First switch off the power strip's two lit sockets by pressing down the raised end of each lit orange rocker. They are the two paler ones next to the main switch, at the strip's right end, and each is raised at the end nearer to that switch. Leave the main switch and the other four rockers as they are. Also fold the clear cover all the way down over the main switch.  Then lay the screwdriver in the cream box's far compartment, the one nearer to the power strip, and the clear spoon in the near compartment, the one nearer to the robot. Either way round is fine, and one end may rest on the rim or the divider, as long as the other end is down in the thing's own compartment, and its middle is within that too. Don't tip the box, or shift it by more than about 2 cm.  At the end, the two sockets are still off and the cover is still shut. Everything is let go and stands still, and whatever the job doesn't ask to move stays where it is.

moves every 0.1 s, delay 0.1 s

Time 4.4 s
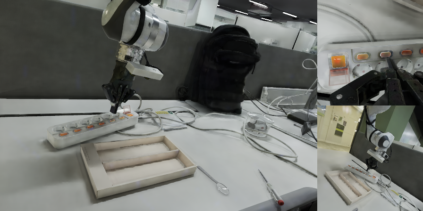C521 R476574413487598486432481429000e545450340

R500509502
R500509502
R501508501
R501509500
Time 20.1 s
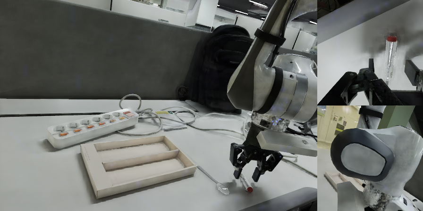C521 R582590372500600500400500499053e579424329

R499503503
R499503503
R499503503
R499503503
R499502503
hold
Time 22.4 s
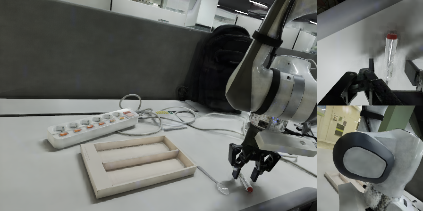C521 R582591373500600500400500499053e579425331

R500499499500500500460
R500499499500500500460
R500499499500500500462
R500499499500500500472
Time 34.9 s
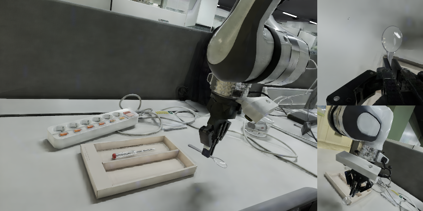C521 R547573369499600501436500423009e572414309

R459501496499458498491
R458501500499458498491
R458503502499458498491
R457505502499458498491
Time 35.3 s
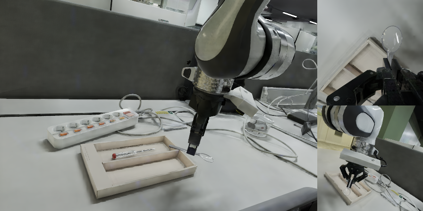C521 R535571366499600502473501404009e570414308

R457507502498458498491
R456508502498458498491
R457512503498458498491
R457516504499459498491
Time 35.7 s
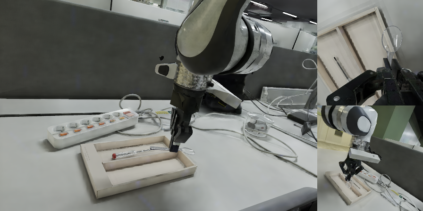C521 R523571365498600502515502401009e567416309

R463528505499468498491
R468539506498476498491
R478543507498486498491
R484544509499492499491
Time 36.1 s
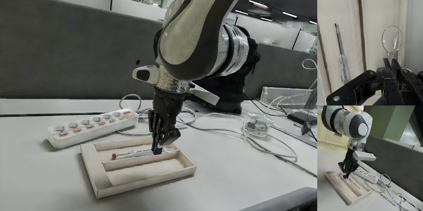C521 R513575364499600501545501411009e562419315

R490539510500496499491
R494533510
R495526509
R496521508
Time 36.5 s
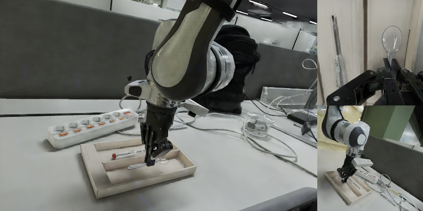C521 R511584365500600499549500413009e557425322

R496518507
R496515507
R497513506
R499510504
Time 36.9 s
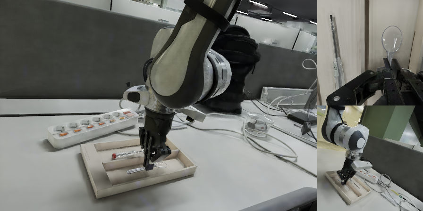C521 R511588365500600499550500413009e556428324

R500509503
R501507502
R501507502501501500517
R500507502501501500517
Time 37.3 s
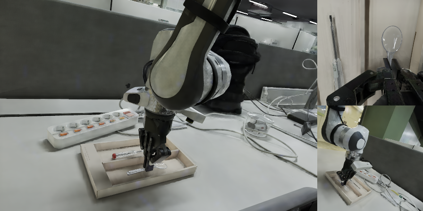C521 R511588365500600499550500413009e555428325

R500507502501501500517
R501507501501501499507
R501507501
R501506501
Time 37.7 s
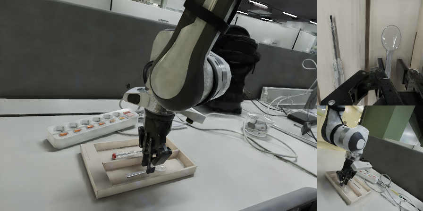C521 R511589365500600500550500413026e555428325

R499505501
R498502501
R498500502
R498499503
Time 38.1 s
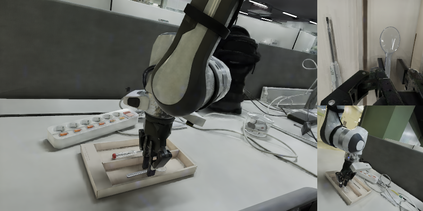C521 R511590365500600500549500413026e554429325

R499499503
hold
hold
hold
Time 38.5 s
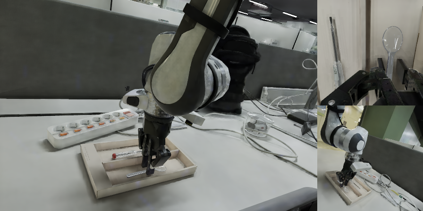C521 R511590366500600501549501413026e554429325

hold
R501493499
R501485499
R501470499
R501455498
R501439498
R503429496
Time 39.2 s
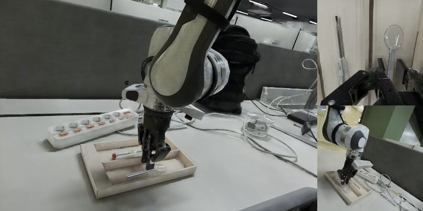C521 R510585367500600501549501413026e556426323

R506430493499499501540
R509434491499499501540
R511445489499498501540
R511454489499498500540
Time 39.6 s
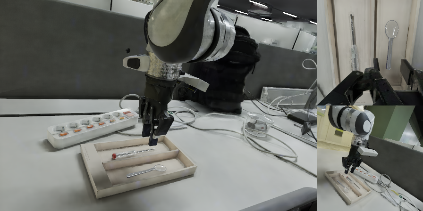C521 R508567369500600501548501412044e564418312

R510470488499498500539
R509482489499499500530
R508491489498499501520
R507496490498499501510
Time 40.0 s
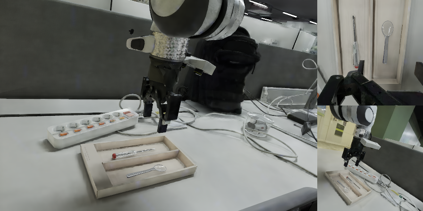C521 R509558368501600502548501412084e568414305

R506497491
R505497492
R505496493
R504496495
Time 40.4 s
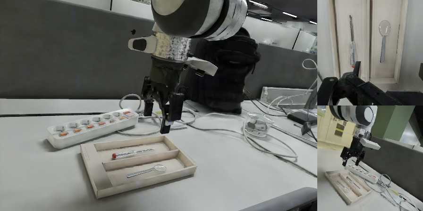C521 R510558367500600500549500413089e568414304

R502496497
R501498499
hold
hold
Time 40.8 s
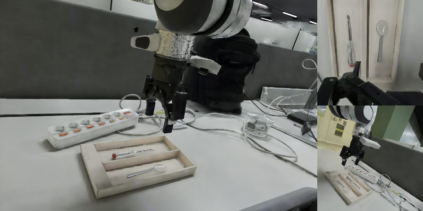C521 R511557366500600500549500413089e569413302

R499502501
R499501501
R499501501
R499501501
R499501501
R499501501
R499501501
R499501501
R499501501
R499501501
R499501501
R499501501
R499501501
R499501501
R498501502
R499500501
R499500501
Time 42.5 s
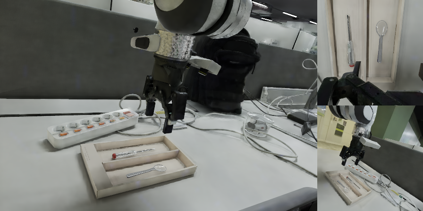C521 R511557366500600500549500413089e569413302

hold
hold
hold
hold
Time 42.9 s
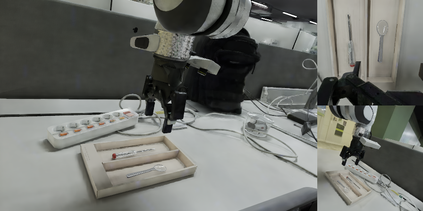C521 R511557366500600500549500413089e569413303

hold
hold
hold
hold
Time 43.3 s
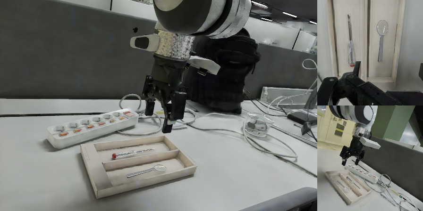C521 R511557366500600500549500413089e569413303

done
